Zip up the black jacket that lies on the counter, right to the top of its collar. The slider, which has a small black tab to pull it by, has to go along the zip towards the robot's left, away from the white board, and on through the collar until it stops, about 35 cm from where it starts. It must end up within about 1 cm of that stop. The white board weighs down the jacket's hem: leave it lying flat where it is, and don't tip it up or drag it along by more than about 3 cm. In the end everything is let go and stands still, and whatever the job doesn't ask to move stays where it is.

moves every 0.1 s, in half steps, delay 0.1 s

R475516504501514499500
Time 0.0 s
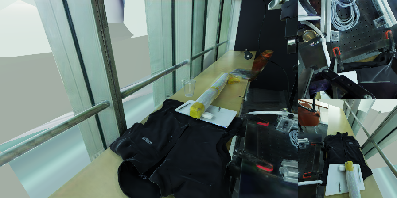C525 R620530377503597474426485434090e687434301

R451534509501528496500
R445538509501530496500
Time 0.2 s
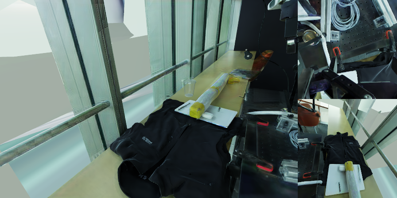C525 R619531377503597475425485436090e687433302

R432548508500536494500
R422554510498542496500
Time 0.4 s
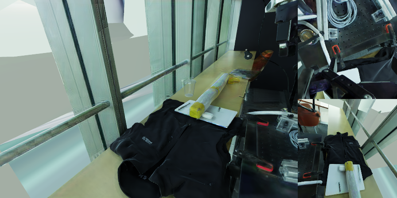C525 R615533378502597475420487442090e684432304

R432544508500536497500
R427546508500538497500
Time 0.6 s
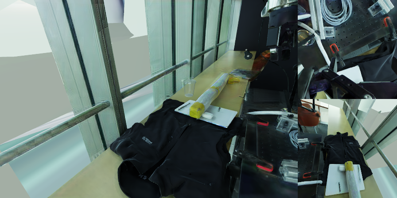C525 R611537379501597475415488449090e680430307

R422548510501542496500
R431538509500536497500
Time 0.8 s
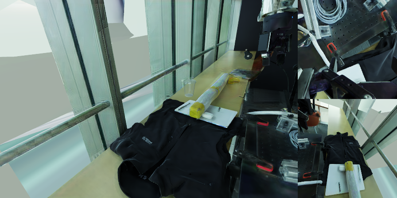C525 R607540379500597475411489457090e677429310

R425542509500540494500
R420544512500542494500
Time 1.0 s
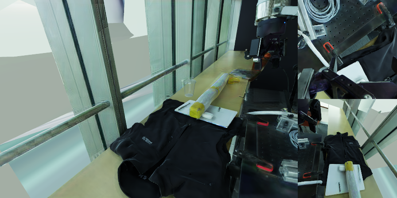C525 R602544380498597476407490465090e673428312

R427536514500538497500
R421542514498538496500
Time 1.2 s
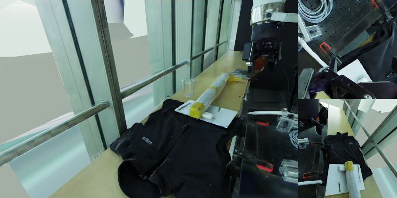C525 R598547380497597477404491473090e669427315

R416546514498542496500
R425538512500538497500
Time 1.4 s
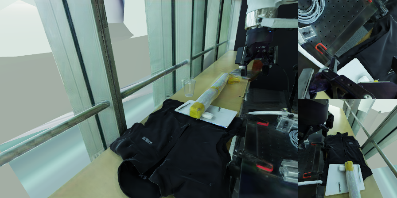C525 R593550381496597477402492482090e665426319

R420542512498540496500
R416546514498544496500
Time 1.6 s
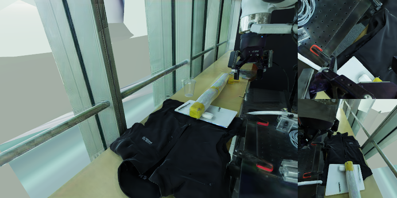C525 R589553382495597478401493491090e661426322

R425538512500538497500
R421544514500538497500
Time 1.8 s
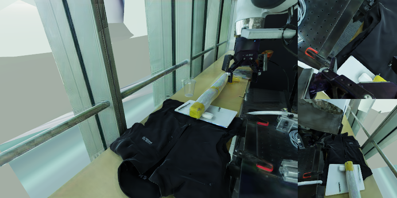C525 R584556383494598479400494500090e657426325

R416548514500542497500
R427540511500538497500
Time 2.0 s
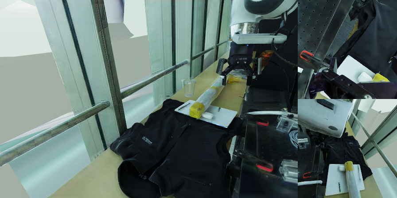C525 R580559384493598480401495509090e653426328

R421544511498540496500
R416548514498544496500
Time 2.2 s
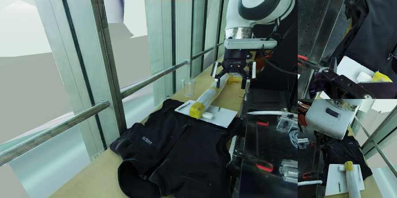C525 R575562384493598481402496518090e649427331

R425540512500538497500
R423544512500538497500
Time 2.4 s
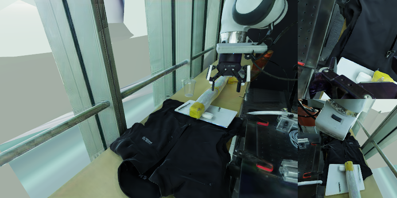C525 R570565385492598482404497527090e645428334

R424544511500538497500
R425542509499536499500
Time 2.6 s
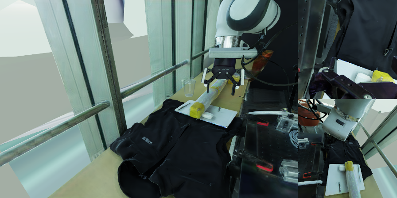C525 R566568386492598483406498535090e641429337

R442530506499528499500
R448526506499524499500
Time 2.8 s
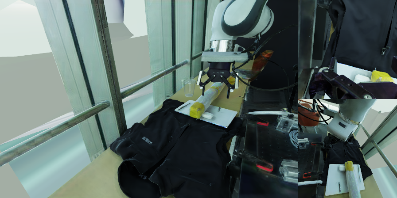C525 R562571386491598484409499542090e637431339

R455522507499522499500
R456518506500522500500
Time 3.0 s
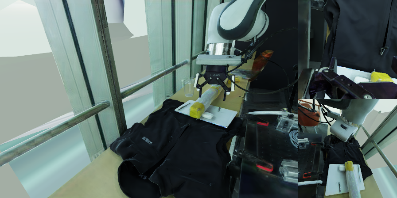C525 R559573387491598485411499546090e634432341

R459518506500520500500
R463516504500518500500
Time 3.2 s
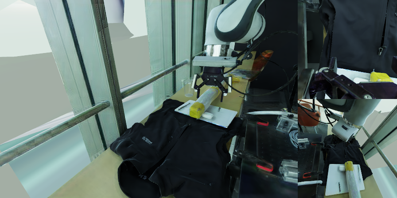C525 R557575387491598485413500550090e633433342

R468514502499516501500
R468514502499514501500
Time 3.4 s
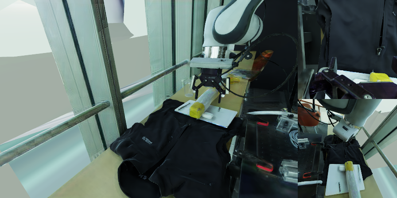C525 R556576388491599486415500553090e631433343

R469512504500514500500
R470512502500514500500
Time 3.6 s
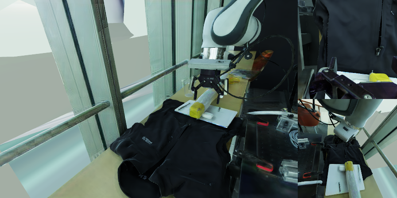C525 R554577388491599486416500555090e630434344

R475508501500510500500
R480506501499508501500
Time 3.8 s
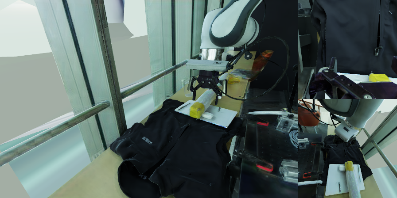C525 R553577388491599486418500557090e629435344

R486502500499506501500
R489500500
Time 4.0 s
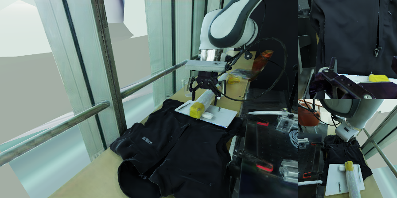C525 R553578388491599486418500557090e628435344

R489500500
R489500500
R489500500
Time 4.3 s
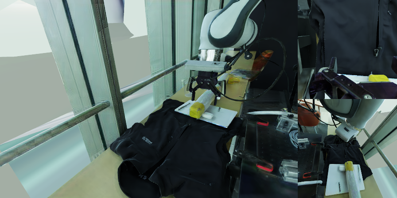C525 R552578388490599486418500558090e628435344

R490500499
R494502497
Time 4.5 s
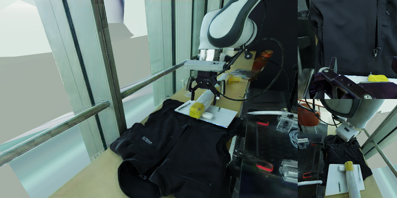C525 R551578388490598486419500559090e628435345

hold
hold
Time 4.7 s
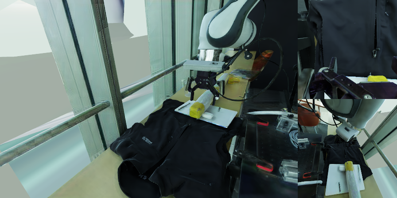C525 R551578388490598486419500559090e628435345

hold
hold
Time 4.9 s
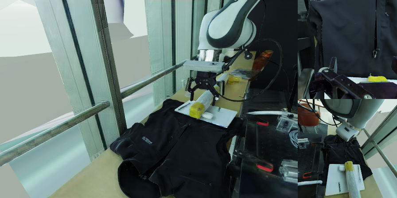C525 R551578388490598486419500559090e627435345

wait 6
R486522512506500497460
R471544525508500494460
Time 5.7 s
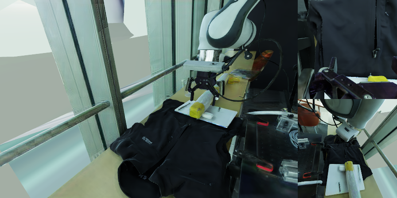C525 R551578388489598486420500559089e627436345

R461562532511500491460
R456582538514498488463
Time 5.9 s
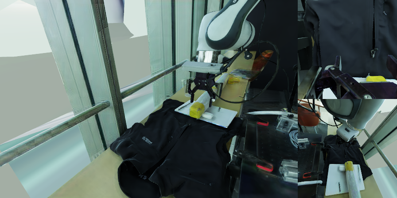C525 R549580389490599487420499560072e625437346

R456594541515498487474
R459594541514498488484
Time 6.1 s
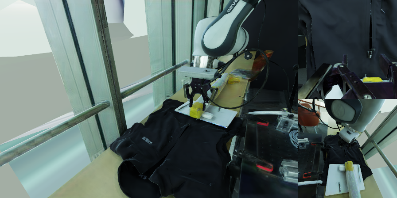C525 R546585391492599490420499560051e621440348

R466592536512498487495
R474582531511498488500
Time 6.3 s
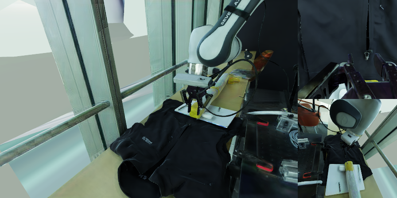C525 R543591393494600493420499560040e615444350

R481570526511498491500
R485558522510498493500
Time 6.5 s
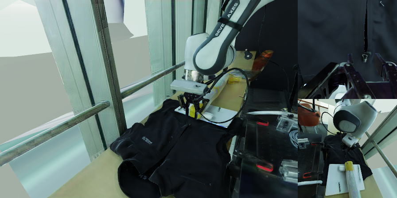C525 R542597394497600495420500560041e610449351

R488546519510498493500
R491536516508498494500
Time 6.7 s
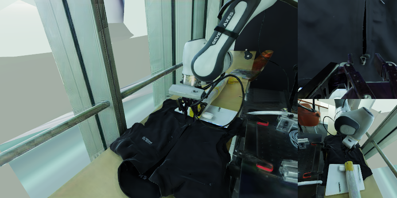C525 R541601395498600497420500560041e607452351

R493528513507498496500
R498526511504498496500
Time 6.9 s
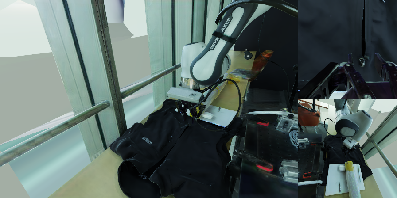C525 R540604396499600499420500560041e605453351

R500524511
R500524511
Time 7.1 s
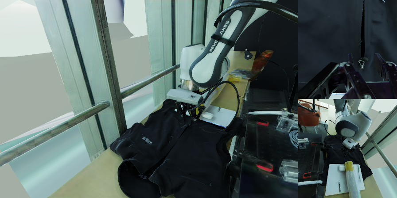C525 R539605396499600499420500560041e604455352

R500524511
R500520508
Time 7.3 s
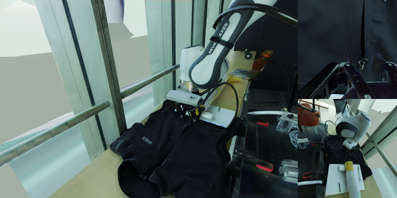C525 R539607396499600499420500560041e603456352

R502514507
R502510507
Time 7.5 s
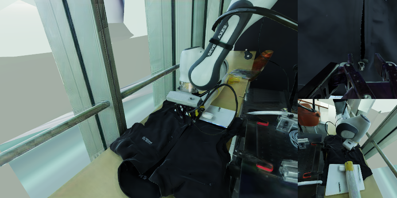C525 R539608397500600499420500560041e603456352

R502506507
R503504506
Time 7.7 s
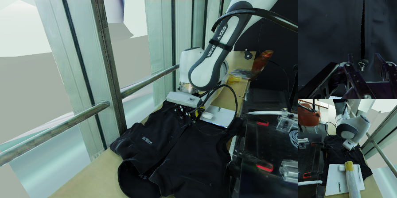C525 R539608397500600499420500560041e603457352

R503504506
R502504504
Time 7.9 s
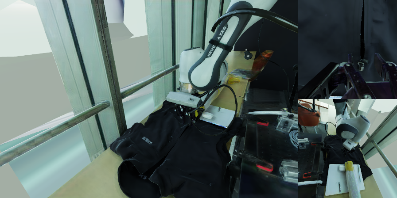C525 R539608397500600500420500560041e603457352

R502504504
R502504504
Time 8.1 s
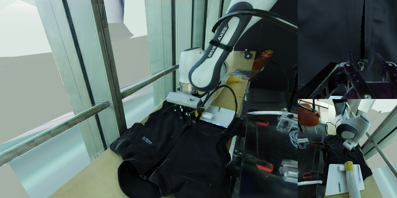C525 R539608397500600500420500559041e602457353

R501502501
hold
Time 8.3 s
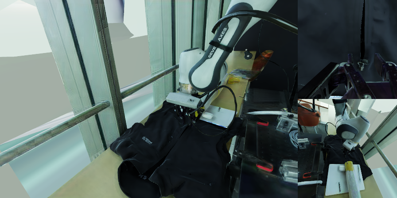C525 R539609397501600500419500559041e602457353

hold
hold
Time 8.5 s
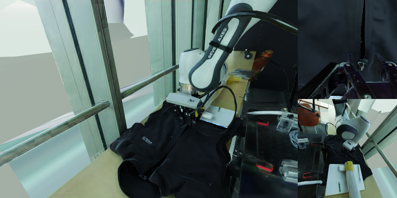C525 R540609398501600500420500559041e602457353

hold
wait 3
R500498497499500501460
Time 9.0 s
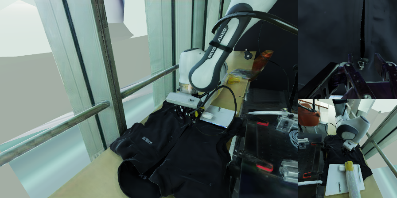C525 R540609398501600500420500559041e602457353

R500498497499500501460
R500498500500500500463
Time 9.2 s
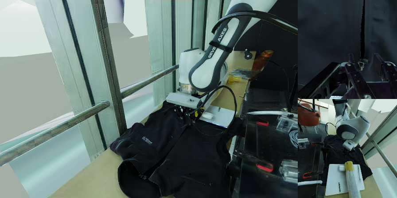C525 R539609397501600500420500559032e602457353

R500498500500500500473
R501498499500500500484
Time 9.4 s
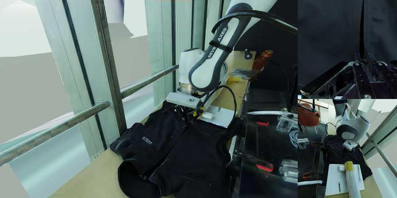C525 R539609398500600500420500560014e602457353

R506500497499500499490
R506500497499500499491
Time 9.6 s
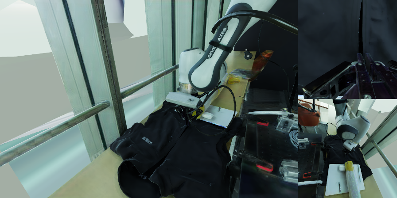C525 R539609398500600500420500560010e602457353

R506500497499500499491
R506500497
R506500497
R506500497
R506500497
R501498487
R494496478
R480494460
R468492443
R454490426
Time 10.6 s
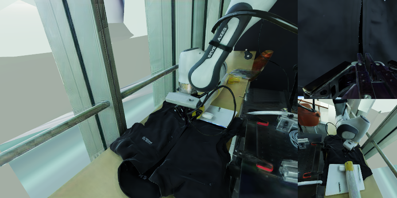C525 R538609396500600500420500559010e602457353

R444490414
R451492427
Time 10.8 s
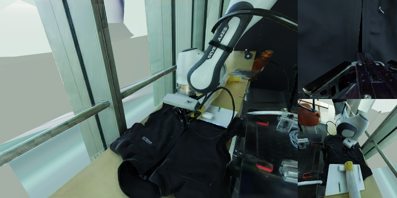C525 R535608392499600500419499559009e601457351

R448496427
R447502428
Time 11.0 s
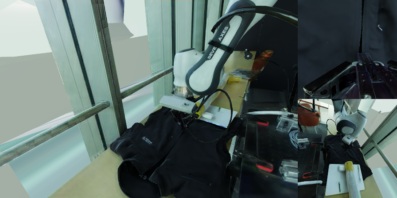C525 R531608386499600500419499559008e600457348

R454506441
R448510435
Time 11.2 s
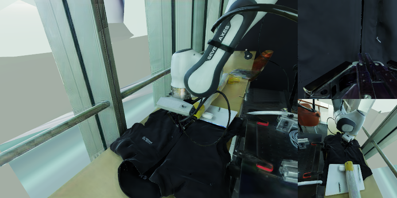C525 R527607382499600500419500559008e599458346

R445514430
R453514439
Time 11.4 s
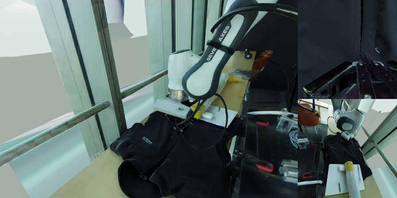C525 R524607377499600499419500559007e598458344

R447514434
R444516428
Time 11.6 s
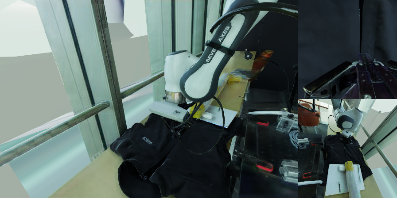C525 R521607373499600499419500559007e597459342

R451516441
R447516434
